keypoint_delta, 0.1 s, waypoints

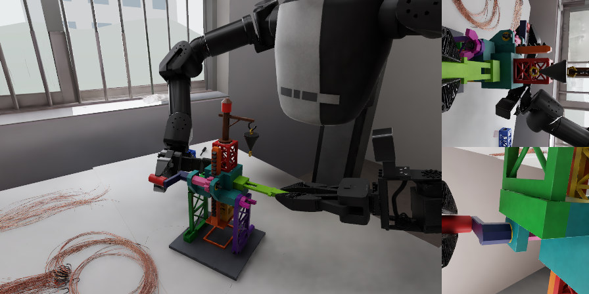R -139 286 508, 1 -23 -97, 14 -96 23, 21. L 134 302 475, -83 24 50, 51 1 86, 18. Camera 479, 0 38 93, 100 -1 0

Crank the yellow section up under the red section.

R505528506500487504496515497 L500498501492504485508504511
